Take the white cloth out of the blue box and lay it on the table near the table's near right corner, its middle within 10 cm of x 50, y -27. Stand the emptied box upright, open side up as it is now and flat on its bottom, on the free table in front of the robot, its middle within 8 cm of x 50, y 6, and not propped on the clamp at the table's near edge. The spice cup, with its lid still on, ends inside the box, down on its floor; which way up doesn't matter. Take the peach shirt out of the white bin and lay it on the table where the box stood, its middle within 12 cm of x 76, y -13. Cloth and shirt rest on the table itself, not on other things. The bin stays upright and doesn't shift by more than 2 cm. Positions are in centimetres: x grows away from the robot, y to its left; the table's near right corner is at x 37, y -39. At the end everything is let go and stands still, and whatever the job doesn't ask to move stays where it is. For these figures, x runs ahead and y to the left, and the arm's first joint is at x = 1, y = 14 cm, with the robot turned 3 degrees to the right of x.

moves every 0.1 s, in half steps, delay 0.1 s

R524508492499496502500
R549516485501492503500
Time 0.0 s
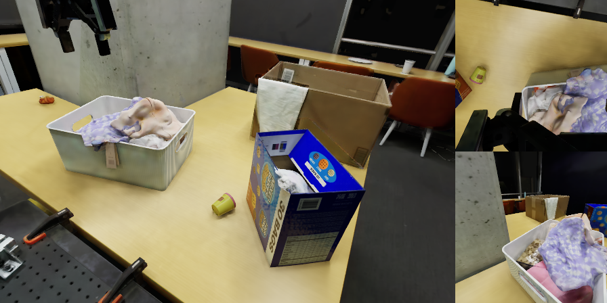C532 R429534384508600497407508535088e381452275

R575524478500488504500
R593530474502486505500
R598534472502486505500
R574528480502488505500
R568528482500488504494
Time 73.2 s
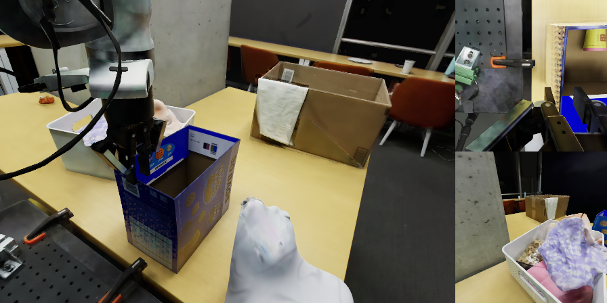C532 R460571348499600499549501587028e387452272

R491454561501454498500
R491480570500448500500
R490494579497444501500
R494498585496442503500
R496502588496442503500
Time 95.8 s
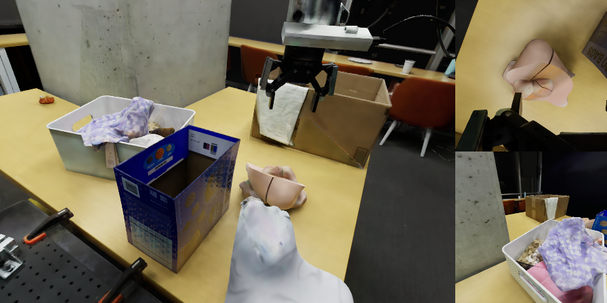C532 R535556384501600500400501504088e437485315

hold
hold
hold
hold
hold
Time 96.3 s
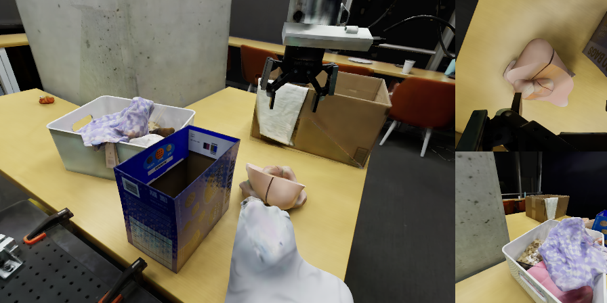C532 R535556384501600500400501504088e437485315

hold
hold
hold
hold
hold
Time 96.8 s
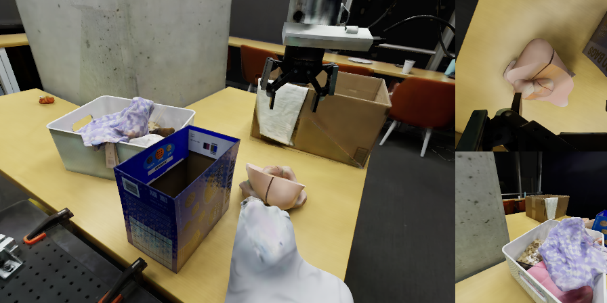C532 R535556384501600500400501504088e437485315

hold
hold
hold
hold
hold
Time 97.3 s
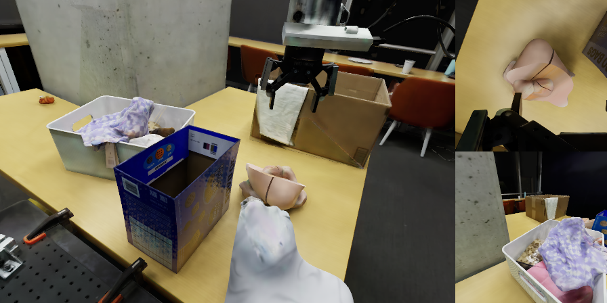C532 R535556384501600500400501504088e437485315

done
